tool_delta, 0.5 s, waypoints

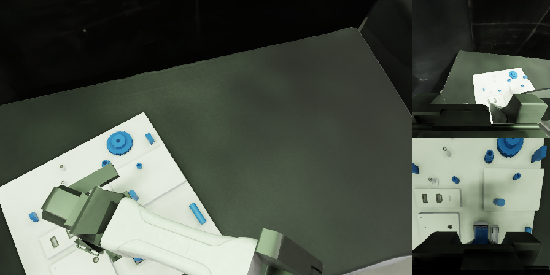R -143 700 97, -9 98 19, 85 -2 53, 29. L -369 518 79, -28 67 69, 93 0 37, 53. Camera 754, 0 90 43, 100 0 0

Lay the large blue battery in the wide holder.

R494500508503523501471 L500500500500500500501
